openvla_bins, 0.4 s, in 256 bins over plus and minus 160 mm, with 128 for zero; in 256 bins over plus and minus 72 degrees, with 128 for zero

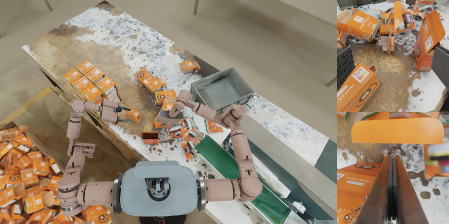R -33 81 1328, -29 35 89, 96 8 27, 0. L -264 24 1300, 82 22 52, 7 87 -48, 81. Camera 1376, 2 -48 -88

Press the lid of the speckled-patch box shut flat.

127 111 155 128 128 129 0 128 128 128 128 128 128 255
